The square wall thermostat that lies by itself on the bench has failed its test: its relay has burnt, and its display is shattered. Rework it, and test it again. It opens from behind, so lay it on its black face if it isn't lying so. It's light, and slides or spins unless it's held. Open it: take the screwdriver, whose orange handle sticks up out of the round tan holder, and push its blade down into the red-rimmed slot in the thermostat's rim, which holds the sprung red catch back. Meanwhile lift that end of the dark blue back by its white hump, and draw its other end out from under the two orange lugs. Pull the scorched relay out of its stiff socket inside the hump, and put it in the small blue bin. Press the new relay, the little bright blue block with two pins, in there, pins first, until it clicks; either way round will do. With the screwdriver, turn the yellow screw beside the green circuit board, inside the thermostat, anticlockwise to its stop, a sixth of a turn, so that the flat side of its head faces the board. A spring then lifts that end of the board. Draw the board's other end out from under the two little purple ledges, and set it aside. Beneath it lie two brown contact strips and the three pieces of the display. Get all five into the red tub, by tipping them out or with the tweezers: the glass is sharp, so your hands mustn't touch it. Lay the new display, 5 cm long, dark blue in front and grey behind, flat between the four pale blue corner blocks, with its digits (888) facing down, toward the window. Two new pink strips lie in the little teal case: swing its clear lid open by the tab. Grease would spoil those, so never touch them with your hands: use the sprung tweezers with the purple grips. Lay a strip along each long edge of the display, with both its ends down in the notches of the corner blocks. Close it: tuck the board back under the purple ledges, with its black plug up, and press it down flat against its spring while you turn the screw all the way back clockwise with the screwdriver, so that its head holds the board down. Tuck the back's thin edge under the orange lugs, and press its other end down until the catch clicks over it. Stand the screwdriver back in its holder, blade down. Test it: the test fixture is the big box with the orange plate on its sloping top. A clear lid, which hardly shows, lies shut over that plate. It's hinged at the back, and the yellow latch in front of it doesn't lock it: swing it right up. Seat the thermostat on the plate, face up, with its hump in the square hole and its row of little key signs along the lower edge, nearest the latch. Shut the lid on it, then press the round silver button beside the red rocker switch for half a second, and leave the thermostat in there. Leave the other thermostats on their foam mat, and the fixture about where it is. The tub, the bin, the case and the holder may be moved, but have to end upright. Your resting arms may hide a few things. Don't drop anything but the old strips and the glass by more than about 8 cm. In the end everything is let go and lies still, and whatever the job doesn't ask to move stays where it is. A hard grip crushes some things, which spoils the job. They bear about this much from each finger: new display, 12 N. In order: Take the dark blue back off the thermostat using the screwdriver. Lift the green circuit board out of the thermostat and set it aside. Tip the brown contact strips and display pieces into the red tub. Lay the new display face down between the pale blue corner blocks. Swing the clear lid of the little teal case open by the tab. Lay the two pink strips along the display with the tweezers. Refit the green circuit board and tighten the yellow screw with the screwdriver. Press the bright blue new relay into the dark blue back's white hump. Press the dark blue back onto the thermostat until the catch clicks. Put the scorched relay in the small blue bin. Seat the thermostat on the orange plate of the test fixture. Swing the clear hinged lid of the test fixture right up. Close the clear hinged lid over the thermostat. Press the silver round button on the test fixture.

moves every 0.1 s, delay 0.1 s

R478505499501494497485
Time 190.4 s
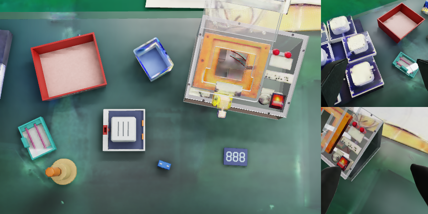C581 R582670282461561569588503547082e573653219 L411667268537561570589496455082e420656205

R456511498502487494485
R439513496503482492491
R436511495503481491500e496511492
R436511493503482493500e496509494
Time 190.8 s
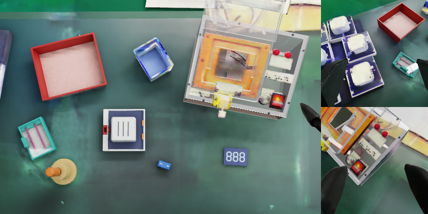C581 R568674282455563564581497559067e571658218 L411667268537561570589496455082e420656205

R434512490503481495500
R434512489503481498500
R435513487503480498500
R436514487502480499500
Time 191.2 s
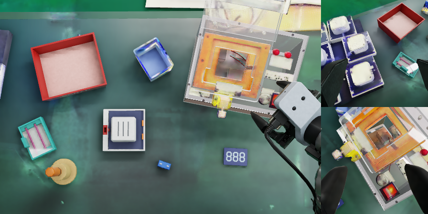C581 R547678280446564555565491575067e569662217 L411667268537561570589496455082e420656205

R436514486502480499500
R437516485501481501500
R438518485501480502500
R438520485500480503500
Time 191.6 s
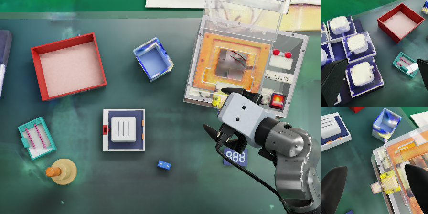C581 R525683277434562541546490588067e564666220 L411667268537561570589496455082e420656205

R438521485500479503500
R440525486498478504500
R441528486496477504500
R444534489494476505500
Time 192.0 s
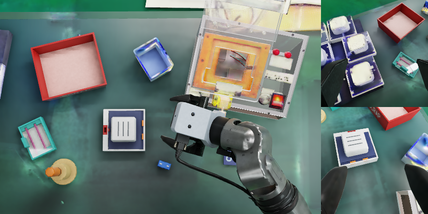C581 R504691273422559523524493597067e557670226 L411667268537561570589496455082e420656205

R446538490492476505500
R466527493494483503500
R484514495498491500500
R496503497500497500500
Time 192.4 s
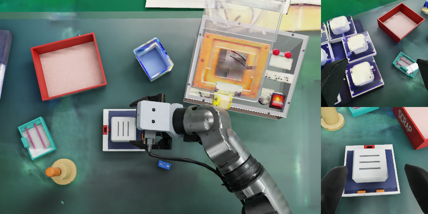C581 R489701272417555501502502600067e548672232 L411667268537561570589496455082e420656205

R495498499
R495497499
R495497499
R496497499
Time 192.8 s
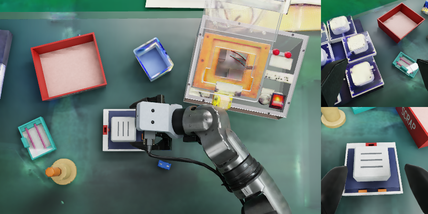C581 R489702271417556500501502600067e548672232 L411667268537561570589496455082e420656205

R497497500
R499498500
hold
hold
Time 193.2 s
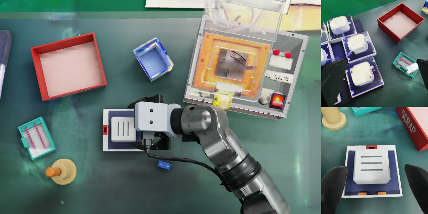C581 R488701272417555499500502600067e547672233 L411667268537561570589496455082e420656205

hold
hold
L521505509500513503460
L541510517501525506460
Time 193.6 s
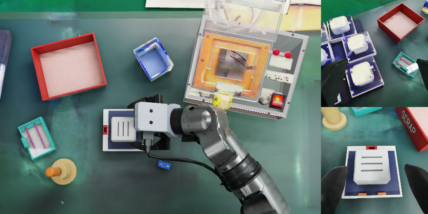C581 R488701271417555499500501600067e547672233 L411667268538562569589497454075e420656205

L555511521500535508467
L557509519500538509487e494487519
L553506514498538510500e491479520
L550503510497537510500
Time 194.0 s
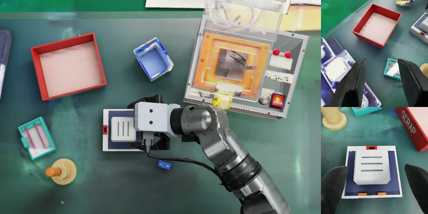C581 R488701271417555499500501600067e547672233 L428670274554566551565506424037e419654211

L547498505497535512500
L542496499496534514500
L536492493495533517500e498471524
L531489489495533519500e500469524
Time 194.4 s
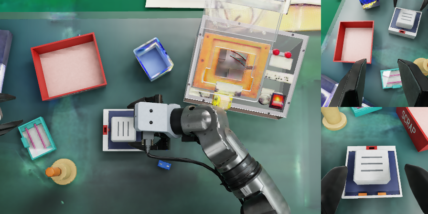C581 R488701271417555499500501600067e547672233 L444668276559576526527512404036e418646220

L526486481493531520500
L524484476491530520500
L515484469491528523500
L510489463489527523500
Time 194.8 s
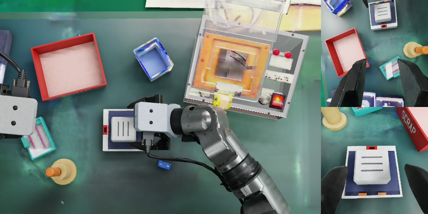C581 R488701271417555499500501600067e547672233 L453659271542591506486513402036e419632227

L503507454485526523500
L497522448482525524500
L492548453483522522500
L493560464488521519500
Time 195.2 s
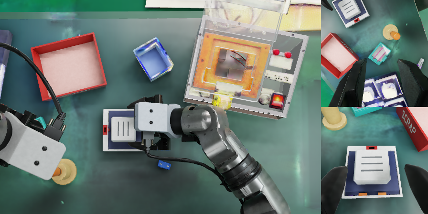C581 R488701271417555499500501600067e547672233 L455658258513599491453498412036e421617226

L494566481495518515500
L499562494501518512500
L499539502503511507500
L499517505504505503500
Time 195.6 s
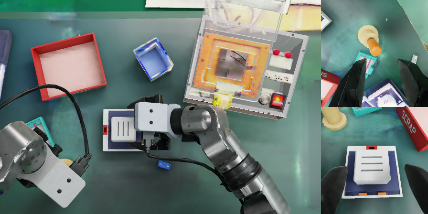C581 R488701271417555499500501600067e547672233 L453679249494598481437481425036e422619230

L499502506503501501500
L500500504
L500500503
L499499503
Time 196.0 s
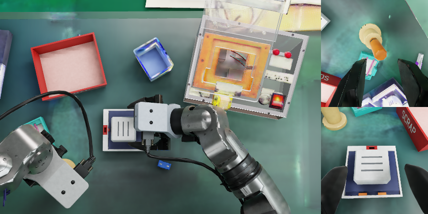C581 R488701271417555499500501600067e547672233 L453682250492598483435482426036e422620232

L499499502
hold
hold
hold
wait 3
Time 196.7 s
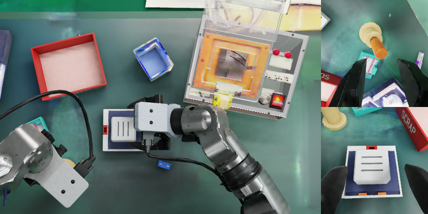C581 R488701271417555499500501600067e547672233 L453682250492598484435482426036e422620232

R501501498500500500493 L501510499506500498493
R503502496499500500493 L502521499512500496493
R496511496 L502529497514500494500
R489520498 L502530498513501494500
R487524499 L501519499508501497500
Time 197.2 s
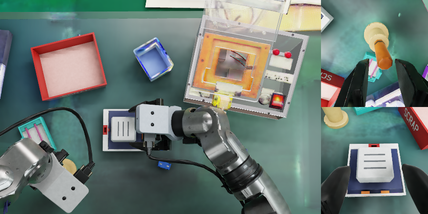C581 R488703270416555499500502600061e547673232 L453689250497600495435494424030e421622230

R490521499 L501509499504501499500
R494512499 L501502499
R496505499 L500501497
R497501500 L500501497
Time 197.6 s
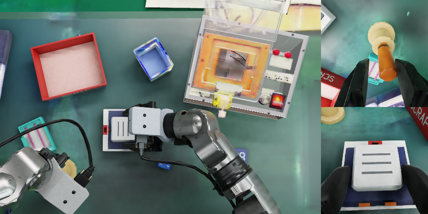C581 R485709270417555499500503600061e544674232 L453692250498600501434500424030e420623230

R497500500 L500501497
R498500500 L501501497
R498500499 L501501498
R498500500
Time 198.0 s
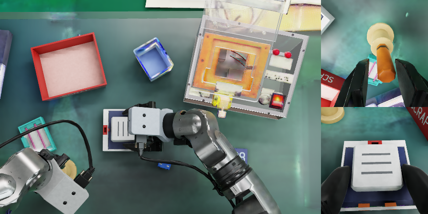C581 R485709270417555499500503600061e544674232 L453692250499600501434500425030e420623230

hold
hold
R500500499500500500460 L500500500500500500469
R500500500500500500460 L500500500500500500469
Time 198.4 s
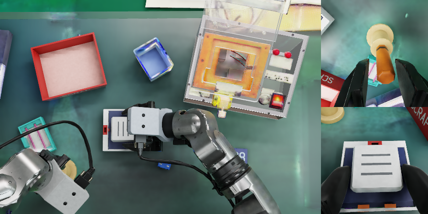C581 R484710270417555499500502600055e544674232 L453692249499600501434500424024e420623230

R500500500500500500460 L500500500500500500483
R500500500500500500460 L500500500500500500483
R500500500500500500460 L500500500500500500483
hold
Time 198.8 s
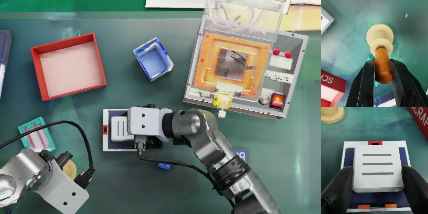C581 R484710270417555499500502600050e544674232 L453692249499600501434500424017e421623230

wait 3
R500496497 L500490502497500501490
R500492494 L501480504493500503490
R499492488500501500490 L503473507490499504490
R498494485 L504472507488499504490
R498497484501501501490 L505472509488498504490
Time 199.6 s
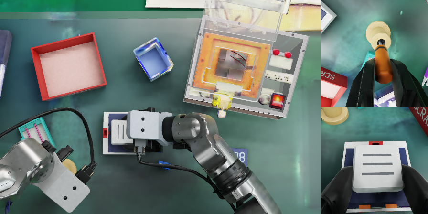C581 R484708268417556499501503600050e545675230 L454686251494600493434491426017e422622232

R498498485501501501490 L505471510490498503490
R499501490 L505471510493498501490
R499503494 L505470510496499500490
R499503498 L510483507501512496490
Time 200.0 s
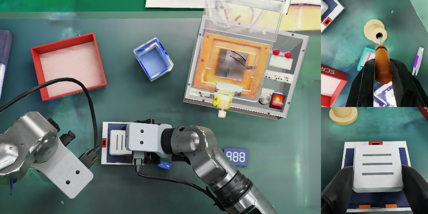C581 R484709263417556500502503600050e546676226 L455677254488598482435479427017e425619236

R499501499 L515495505505524492490
L520502508507533490490
L524502515508536490490e508497511
L527505521508537491490e514498519
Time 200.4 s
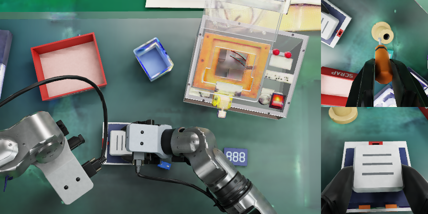C581 R484709263417556501502502600050e546676226 L460676255492599487416487447017e426619237

L526509524508536493490
L524523522507536495490
L523532521508536495490
L515523515506523497490
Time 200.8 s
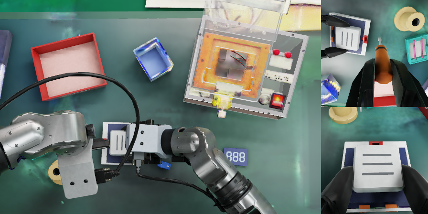C581 R484709263417556501502502600050e546676226 L469682260497600496401497488017e432621244

L505508510505510498490
L500498506503501499490
L501497504
L501498503
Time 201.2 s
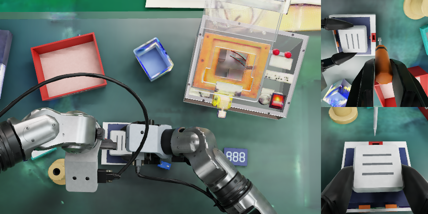C581 R484709263417556501502502600050e546676226 L471687263499600500400499503017e434623248

L501498502
L501498502
L501498502
L501498502
L501498502
L501498501
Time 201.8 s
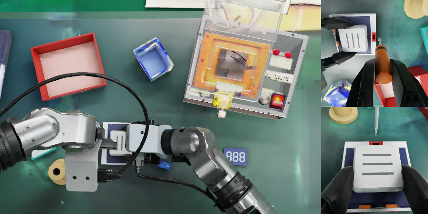C581 R484709263417556500502502600050e546676226 L471687263499600501400499503017e434623248

hold
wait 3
L501500500500487500490
L501499500500474500490
L502499498499465500490
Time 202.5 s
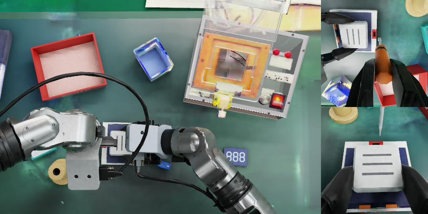C581 R484709263417556500502502600050e546676226 L472686264500600502400500495017e434623247

L502499498499462500490
L502500497499462500490
L502500497499462500490
L502501497499462500490e501510503
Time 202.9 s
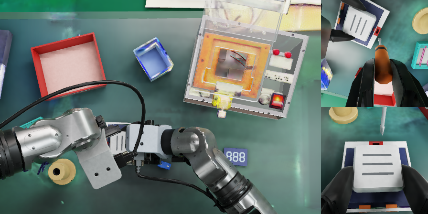C581 R484709263417556500502502600050e546676226 L473685265499600503412500453017e434623247

L502501497499461500490e502512504
L502501498500461499490
L502499500500462500490
L501501499500462500490
